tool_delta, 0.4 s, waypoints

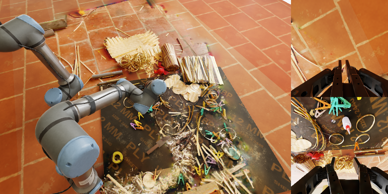R 9 838 595, -19 80 57, -98 -9 -19, 48. L -1032 773 960, 0 100 0, -100 0 6, 12. Camera 1051, 0 85 52, 100 0 0

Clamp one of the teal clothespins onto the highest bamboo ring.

R620460598526499518499 L500500500500500500499
